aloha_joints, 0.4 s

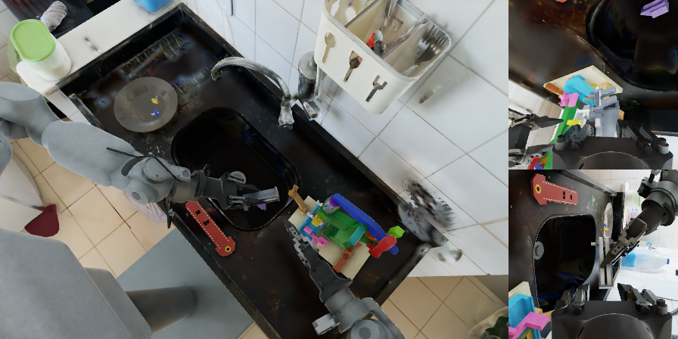R joints 14 18 -81 94 -49 37 33, 440 -118 323, 20 93 -29, -4 31 95, 44. L joints 23 -38 43 -122 106 -17 30, 445 -18 298, 61 -60 -52, 58 78 -21, 29. Camera 293 -157 1080, 23 25 -94, 73 -68 0
[0.406, -0.666, 0.752, -2.134, 1.855, -0.303, 0.521, 0.32, 0.240, 0.317, -1.421, 1.637, -0.857, 0.642, 0.572, 0.50]

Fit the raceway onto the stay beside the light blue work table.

[0.383, -0.700, 0.767, -2.115, 1.880, -0.327, 0.481, 0.00, 0.271, 0.322, -1.460, 1.636, -0.853, 0.631, 0.584, 0.51]
